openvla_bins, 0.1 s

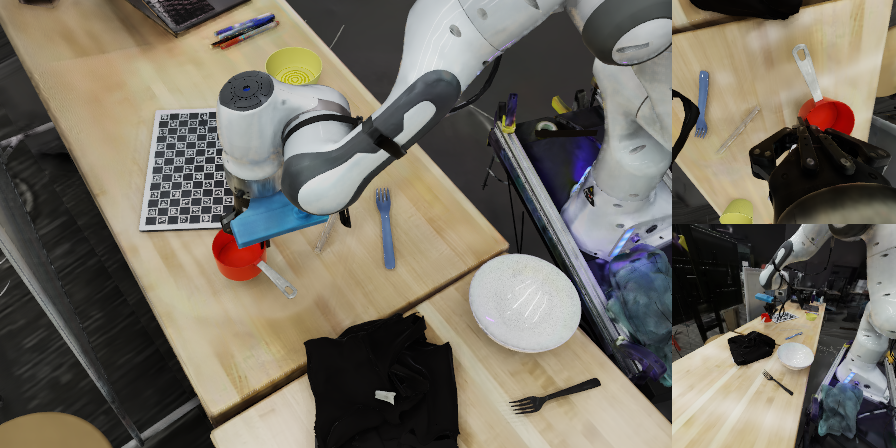R -120 26 1131, -2 57 82, -93 28 -22, 4. Camera 1030, 0 -57 -82

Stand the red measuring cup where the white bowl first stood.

128 135 131 128 128 128 1
